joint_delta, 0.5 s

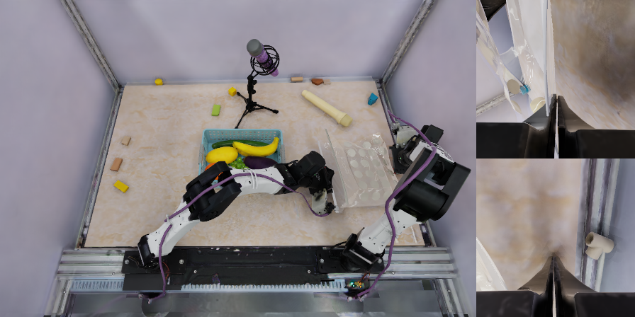R joints -36 103 60 -21 -7 -37, 313 -530 17, 42 -15 -89, 1 -99 17, 0. L joints -64 136 98 3 14 102, 280 -279 55, 13 -81 -57, -6 57 -82, 2. Camera -159 13 964, 48 3 -87, 0 -100 -3

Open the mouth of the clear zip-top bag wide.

R500505505493505498500 L500500495461499502498
